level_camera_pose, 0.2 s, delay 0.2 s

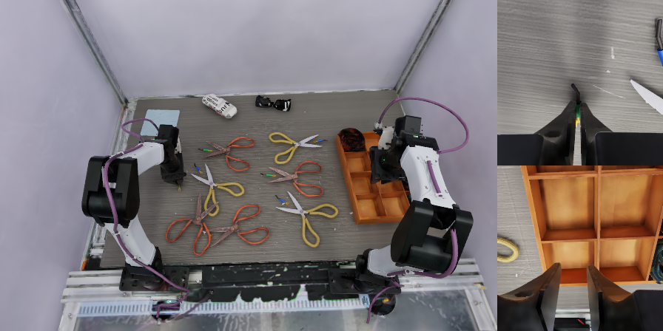R 369 826 440, 0 94 34, 100 0 0, 25. L -276 935 503, -4 96 27, 99 0 16, 6. Camera 955, -3 86 51, 100 3 0
R592706360500594534600500500025 L431734376496596527599500516006

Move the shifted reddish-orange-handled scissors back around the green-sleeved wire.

R592707360500594533600500500024 L431728376496595530599499516021
